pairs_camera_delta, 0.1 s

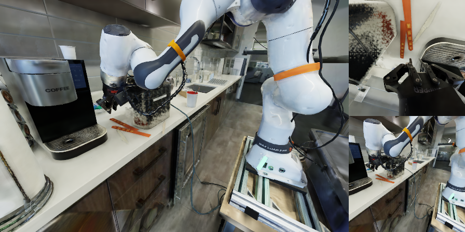R -288 -32 606, -37 61 70, -48 52 -71, 27. Camera 354, 5 -91 -40

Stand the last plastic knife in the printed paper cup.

position x=+28 y=+22 z=-8 rotation rx=+0.2 ry=+5.5 rz=+12.3 grip=-1
